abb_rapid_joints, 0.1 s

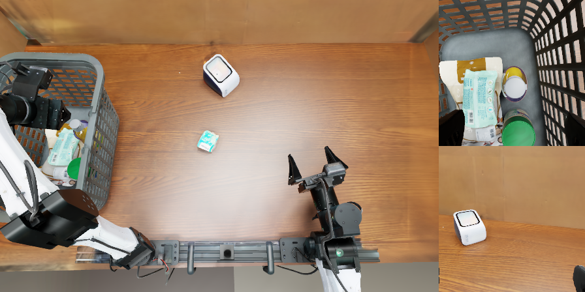R joints 3 0 0 -2 -8 -1, 242 -212 200, 98 20 0, 20 -98 1, 98. L joints 37 105 120 -88 17 43, 334 435 285, 39 -7 -92, -16 -99 1, 72. Camera 29 34 896, 33 -1 -95, -2 -100 0
T_ROB_R: MoveAbsJ [2.9,0.0,0.5,-1.9,-8.4,-0.7], vmax, fine, tool0;
T_ROB_R: g_MoveTo 98.0;
T_ROB_L: MoveAbsJ [37.3,105.3,119.7,-88.5,16.9,43.0], vmax, fine, tool0;
T_ROB_L: g_MoveTo 71.7;

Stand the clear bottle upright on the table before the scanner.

T_ROB_L: MoveAbsJ [38.7,106.9,115.0,-87.3,19.4,47.0], vmax, fine, tool0;
T_ROB_L: g_MoveTo 71.2;
